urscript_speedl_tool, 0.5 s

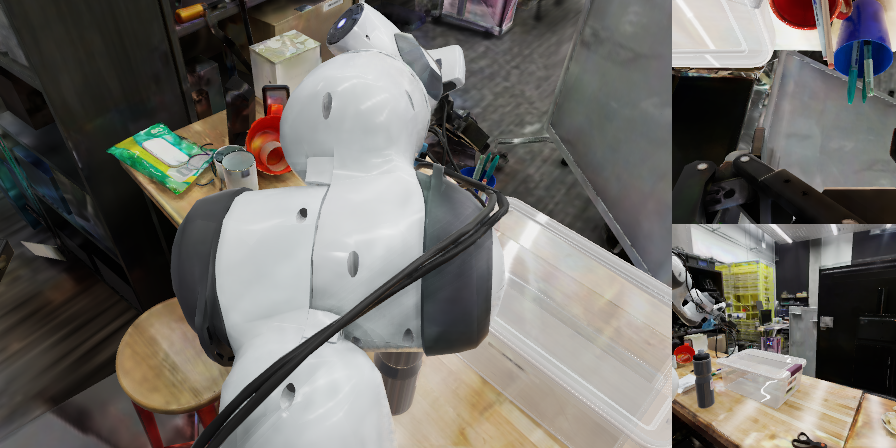R 232 542 741, 65 73 21, -48 18 86, 88. Camera 807, 0 71 70, 100 0 0

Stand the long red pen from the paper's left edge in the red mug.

speedl(in_tool([0.000, 0.000, -0.001, 0.00, 0.01, 0.01]), a=5)
rq_move(0)
